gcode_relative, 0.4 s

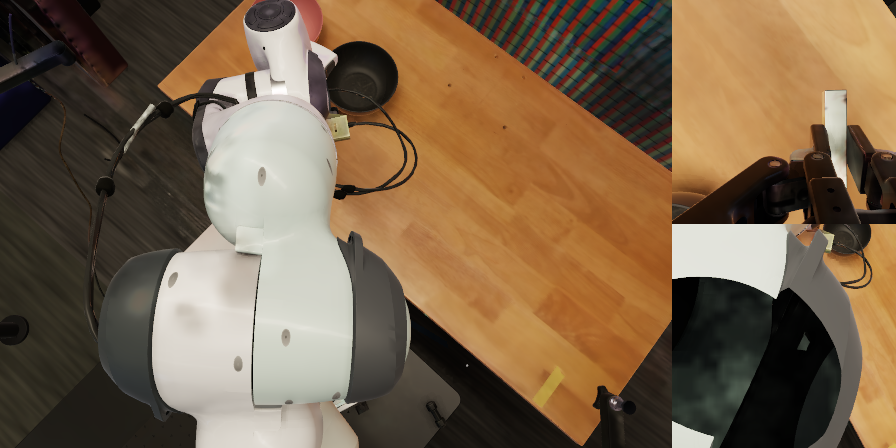R 349 304 122, -2 -17 -99, -83 56 -8, 12. Camera 139 22 1006, 14 14 -98, 71 -71 0

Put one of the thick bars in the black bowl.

G91 G1 X58.8 Y8.8 Z1.6 A0.4 B2.2 C-13.2 S0.1
